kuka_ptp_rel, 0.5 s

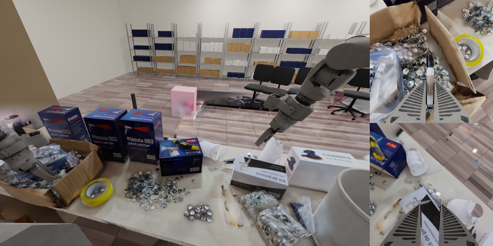R joints 36 -72 -122 -102 86 -64 13, 304 -325 228, 29 18 -94, 54 -84 0, 44. L joints -42 78 160 -68 -47 15 -56, 205 588 109, 18 -17 -97, -70 -71 0, 17. Base. Camera -229 25 635, 86 -1 -51, 0 -100 1

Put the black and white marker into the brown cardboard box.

R: GRIP(44.6)
L: PTP_REL {A1 4.72, A2 -1.15, A3 -1.51, A4 1.55, A5 -2.30, A6 -2.13, A7 1.46}
L: GRIP(11.5)
